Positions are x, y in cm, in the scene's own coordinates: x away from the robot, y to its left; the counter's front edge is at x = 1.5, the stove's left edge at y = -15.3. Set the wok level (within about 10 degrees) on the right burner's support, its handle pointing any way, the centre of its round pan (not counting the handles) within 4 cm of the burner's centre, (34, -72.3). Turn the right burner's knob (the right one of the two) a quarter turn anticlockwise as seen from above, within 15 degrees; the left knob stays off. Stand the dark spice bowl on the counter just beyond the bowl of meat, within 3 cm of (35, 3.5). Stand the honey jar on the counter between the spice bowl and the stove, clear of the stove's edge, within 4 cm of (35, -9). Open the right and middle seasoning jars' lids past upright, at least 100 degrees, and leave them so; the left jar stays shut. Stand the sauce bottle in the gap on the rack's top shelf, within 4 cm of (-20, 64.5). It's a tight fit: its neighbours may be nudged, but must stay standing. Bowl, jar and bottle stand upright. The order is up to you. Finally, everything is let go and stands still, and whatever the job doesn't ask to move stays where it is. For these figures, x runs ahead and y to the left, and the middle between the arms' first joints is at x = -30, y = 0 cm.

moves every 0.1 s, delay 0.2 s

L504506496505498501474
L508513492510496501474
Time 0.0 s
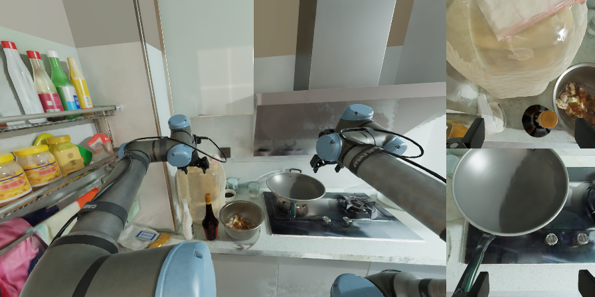C518 R611588419506588547599498490087 L461590436505588548600498492087

L516523485517492502474
L519528482521491503490
L522532479525489503500
L521533479526489503500
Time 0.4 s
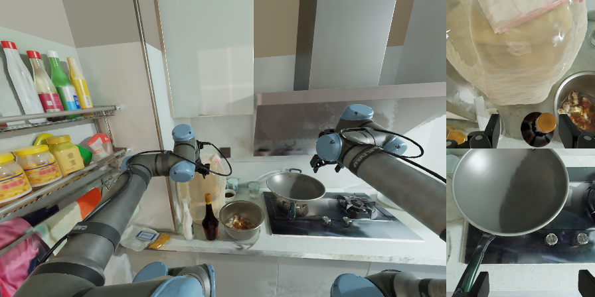C518 R611588419506588547599498490087 L466597432499578562600502500061

L521533480525489503500
L521533481524490503500
L516532486520491503500
L511533491518492502500
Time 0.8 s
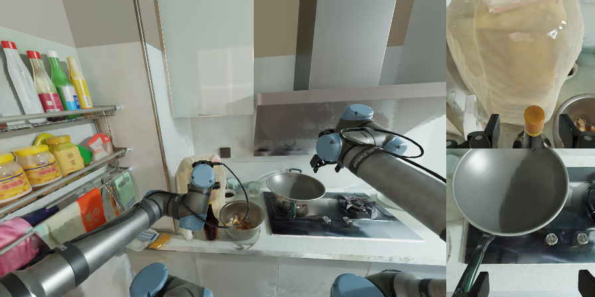C518 R611588419506588547599498490087 L473608424486554583599504514061

L505532497515493502500
L503532500514494502500
L501530503511495502500
L500529504510495502500
